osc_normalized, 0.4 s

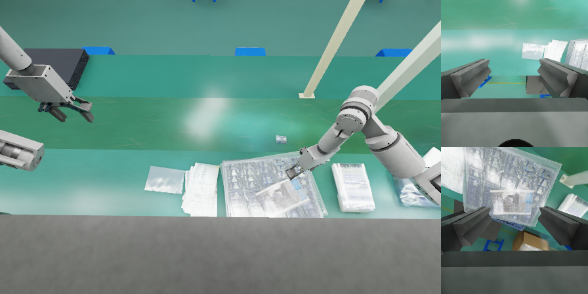R 382 -288 346, 0 0 -100, 41 -91 0, 74. L 494 477 526, -1 2 -100, 0 -100 -2, 74. Base. Camera 107 2 1093, 45 1 -89, 1 -100 -1

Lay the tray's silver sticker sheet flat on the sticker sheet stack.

[0.000, 0.000, 0.000, 0.000, 0.000, 0.000, -1.00, 0.000, 0.000, 0.000, 0.000, 0.000, 0.000, -1.00, 0.099, 0.077, -0.001]
